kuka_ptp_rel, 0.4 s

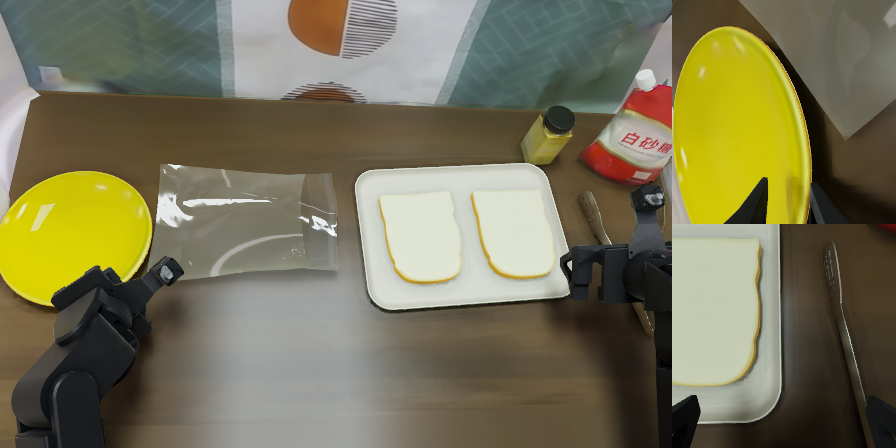R joints -3 19 -6 -109 -21 1 82, 399 -308 81, 52 2 -85, 4 -100 0, 99. L joints -2 -15 15 106 -29 -52 -42, 393 343 32, 68 18 -71, -54 -54 -65, 23. Camera 138 115 760, 42 -9 -90, -4 -100 8

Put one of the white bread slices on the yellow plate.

R: PTP_REL {A1 0.01, A2 0.01, A3 0.13, A4 -0.04, A5 0.01, A6 -0.12, A7 -0.03}
L: PTP_REL {A1 -0.67, A2 -0.03, A3 0.95, A4 2.10, A5 1.93, A6 -1.65, A7 -1.44}
L: GRIP(29.0)
